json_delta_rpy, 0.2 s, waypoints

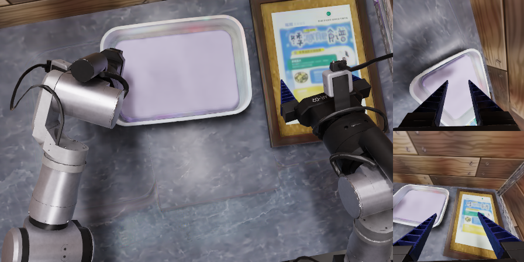R 448 -223 232, 83 11 -55, 12 -99 -1, 103. L 556 168 130, 42 -5 -91, 83 -40 40, 51. Camera 292 32 1011, 11 -2 -99, -18 -98 0

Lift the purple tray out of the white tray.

{"left": {"position": {"x": 4.8, "y": 4.8, "z": -0.2}, "rotation": {"roll": -0.5, "pitch": 0.1, "yaw": 2.4}, "grip": 0.48}}
